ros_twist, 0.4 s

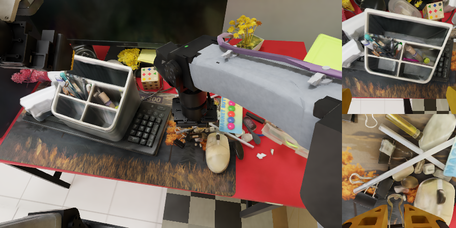R 299 11 68, 8 -6 -99, 10 -99 7, 11. L 273 300 296, 45 2 -89, 2 -100 -1, 93. Camera 42 4 542, 51 14 -85, 16 -99 -7

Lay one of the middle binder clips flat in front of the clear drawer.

right_twist: {linear: {x: -0.056, y: -0.052, z: 0.018}, angular: {x: 0.01, y: 0.00, z: 0.70}}
right_gripper: {position: 0.000}
left_twist: {linear: {x: 0.000, y: 0.000, z: 0.000}, angular: {x: 0.00, y: 0.00, z: 0.00}}
left_gripper: {position: 0.093}
